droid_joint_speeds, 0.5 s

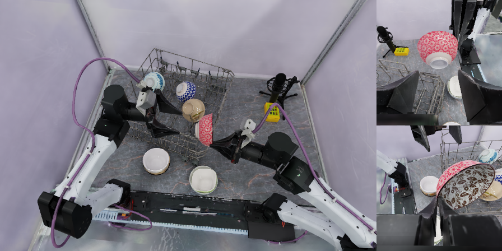R joints 50 44 48 -10 -20 0, 141 -35 324, 32 94 -10, 95 -32 -3, 4. L joints -13 58 54 5 77 1, 197 87 356, -1 -100 0, -100 1 -4, 70. Camera -161 27 940, 51 4 -86, 9 -100 1

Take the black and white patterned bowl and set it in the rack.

[0.01, 0.00, 0.00, 0.01, 0.02, 0.00, 1.00, 0.01, 0.01, 0.01, 0.01, 0.03, 0.00, 0.18]
